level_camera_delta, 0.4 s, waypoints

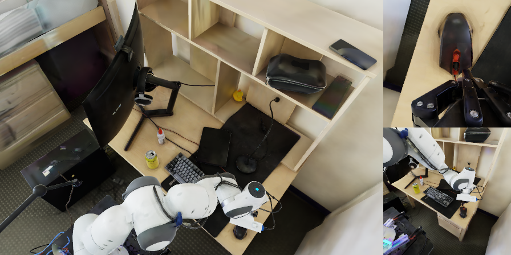R 247 1301 347, 0 100 -1, -94 0 33, 0. Camera 1368, 0 83 55, 100 0 0

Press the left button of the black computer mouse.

R499502500501497500501
